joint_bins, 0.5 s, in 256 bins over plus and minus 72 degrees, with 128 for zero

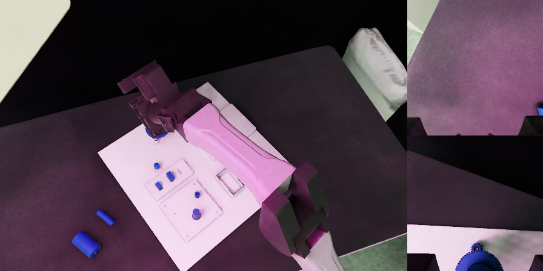R joints 24 140 131 -40 1 1, 547 -3 87, 60 26 -75, 39 -92 -1, 30. L joints 25 86 76 -55 0 3, 289 383 148, 38 17 -91, 37 -93 -1, 32. Camera 144 8 757, 45 -15 -88, -31 -95 0

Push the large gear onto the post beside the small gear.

129 129 125 133 128 128 0 129 128 126 130 128 129 110
